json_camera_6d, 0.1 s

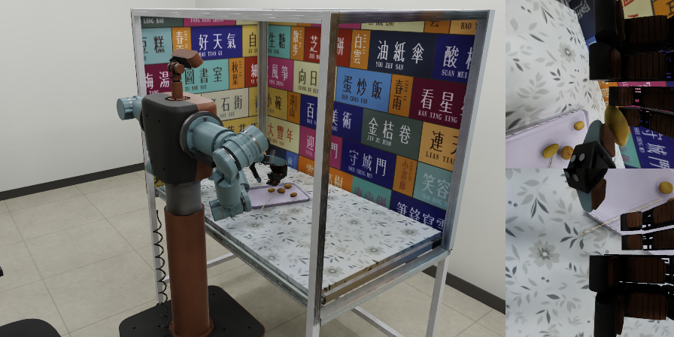R 55 61 1922, -25 96 11, -90 -18 -40, 38, tips -73 -74 108, -78 -119 115, -56 -134 113, -14 -82 62, 5 -92 53. L 54 -68 2162, 47 75 47, 70 -64 32, 13, tips -70 84 97, -73 117 109, -43 108 98, -12 83 62, 8 92 53. Camera 851, 0 -94 -34
{"right": {"position": [0.055, 0.061, 1.922], "rotation": [0.368, 0.195, -0.909, -0.897, -0.184, -0.403], "gripper": 0.038, "thumb": [-0.073, -0.074, 0.108], "index": [-0.078, -0.119, 0.115], "middle": [-0.056, -0.134, 0.113], "ring": [-0.014, -0.082, 0.062], "little": [0.005, -0.092, 0.053]}, "left": {"position": [0.054, -0.068, 2.162], "rotation": [-0.538, -0.178, 0.824, 0.702, -0.636, 0.321], "gripper": 0.013, "thumb": [-0.070, 0.084, 0.097], "index": [-0.073, 0.117, 0.109], "middle": [-0.043, 0.108, 0.098], "ring": [-0.012, 0.083, 0.062], "little": [0.008, 0.092, 0.053]}}

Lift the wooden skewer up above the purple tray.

{"right": {"position": [0.028, 0.095, 1.927], "rotation": [0.425, 0.213, -0.880, -0.827, -0.303, -0.473], "gripper": 0.040, "thumb": [-0.072, -0.074, 0.107], "index": [-0.077, -0.118, 0.114], "middle": [-0.056, -0.134, 0.113], "ring": [-0.014, -0.081, 0.062], "little": [0.005, -0.092, 0.053]}, "left": {"position": [0.055, -0.068, 2.160], "rotation": [-0.534, -0.178, 0.826, 0.704, -0.635, 0.318], "gripper": 0.011, "thumb": [-0.069, 0.084, 0.097], "index": [-0.073, 0.117, 0.109], "middle": [-0.043, 0.107, 0.097], "ring": [-0.012, 0.082, 0.061], "little": [0.008, 0.092, 0.053]}}
